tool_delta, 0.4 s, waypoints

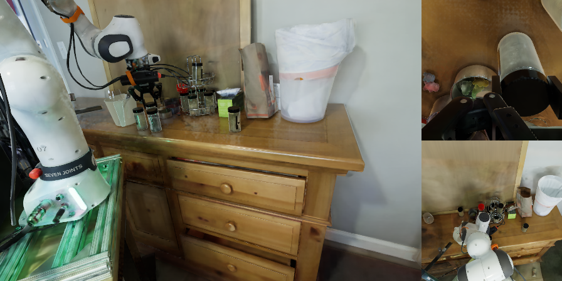R -290 243 912, -3 96 26, -99 0 -13, 44. Camera 325, -4 44 90, 100 10 0

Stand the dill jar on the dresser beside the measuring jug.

R502500503500501500514
